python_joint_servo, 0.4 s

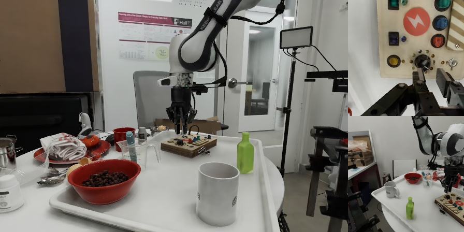R joints -31 48 15 -101 -21 146 -80, 620 -181 87, -1 0 -100, -97 23 1, 19. Camera 337 519 276, 40 -90 -17, -91 -41 0
arm.servo_j([-0.547, 0.843, 0.264, -1.755, -0.361, 2.549, -1.391])
arm.gripper.move(0.019)

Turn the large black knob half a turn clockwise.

arm.servo_j([-0.530, 0.917, 0.240, -1.710, -0.373, 2.583, -1.387])
arm.gripper.move(0.038)
